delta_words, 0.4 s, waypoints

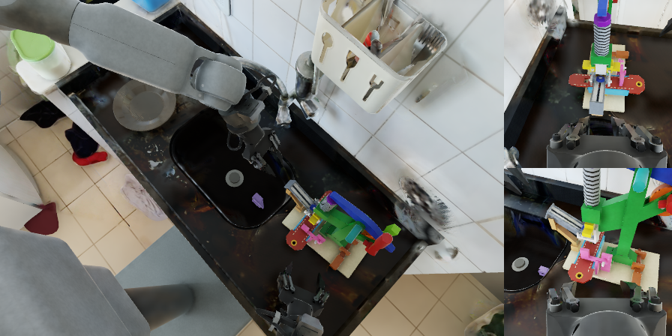R 128 771 17, 24 75 62, 92 1 -38, 69. L 64 724 258, 47 83 -32, -58 2 -81, 34. Camera 1080, 0 94 34, 100 0 0

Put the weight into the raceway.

R left 85 down 65 away 117 tipnear 10 cw 8 tipleft 6 open 1 L left 134 up 47 away 73 ccw 18 tipright 1 open 1
